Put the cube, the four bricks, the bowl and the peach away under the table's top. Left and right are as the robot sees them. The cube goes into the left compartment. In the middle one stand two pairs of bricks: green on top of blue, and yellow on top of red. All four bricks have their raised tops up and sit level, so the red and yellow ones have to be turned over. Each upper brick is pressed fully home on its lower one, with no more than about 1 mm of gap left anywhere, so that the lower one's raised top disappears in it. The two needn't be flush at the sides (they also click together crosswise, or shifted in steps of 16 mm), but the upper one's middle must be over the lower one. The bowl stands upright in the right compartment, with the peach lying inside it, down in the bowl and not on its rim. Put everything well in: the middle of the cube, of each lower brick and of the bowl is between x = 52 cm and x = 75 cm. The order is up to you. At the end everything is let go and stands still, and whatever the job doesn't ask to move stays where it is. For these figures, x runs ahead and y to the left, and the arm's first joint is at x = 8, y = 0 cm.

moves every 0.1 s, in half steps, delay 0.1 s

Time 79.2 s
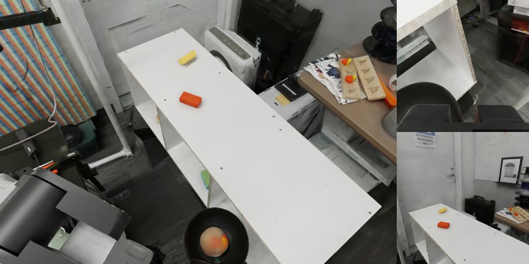C556 R516677259581558507492523403004

R554548500501508492496
R554550506501508492496
R557548510501510492496
R557544512501510492496
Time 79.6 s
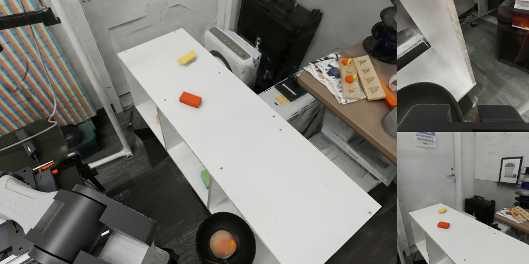C556 R522689260581558505490522403004

R553540530503510492496
R550538542503510494496
R547532546503510494496
R546528555503510494496
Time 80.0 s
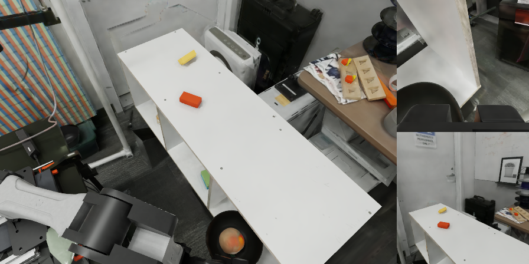C556 R530699266582557503488522403004

R542522557503512492496
R537516550503512492496
R532514542503512494496
R529512529503512494496
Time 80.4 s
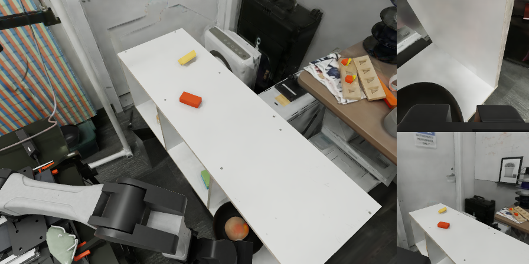C556 R534705276582557501486522403004

R528508519503512492496
R523504511503510494496
R517506506502508496496
R516506504502506496496
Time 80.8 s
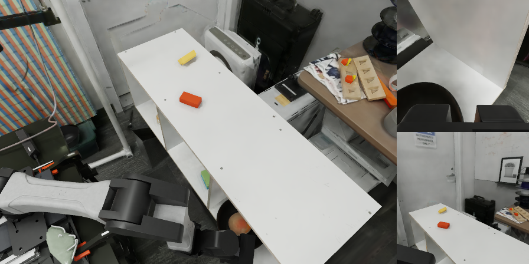C556 R537708279583556499484522404004

R516508504504506496496
R509508505504504498496
R507510507
R507512507
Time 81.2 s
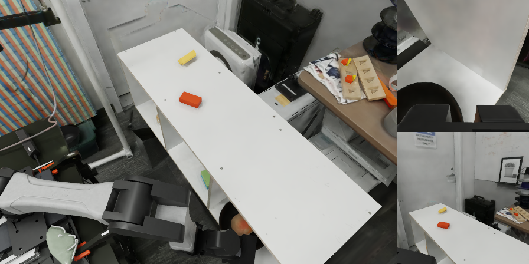C556 R539709278583555497483522404004

R507514507
R505512507
R501506506
R501502506
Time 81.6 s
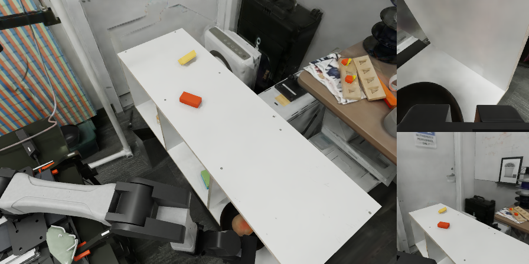C556 R540711279584555497483522404004

R501502506
R501500506
R499502506
R499500506
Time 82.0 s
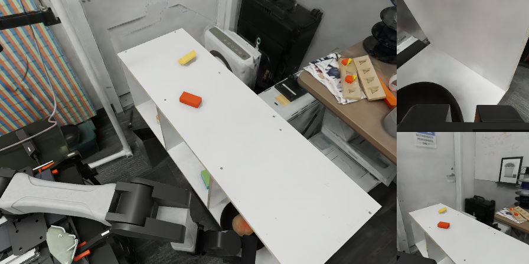C556 R540711279584555497482523404004

hold
hold
hold
hold
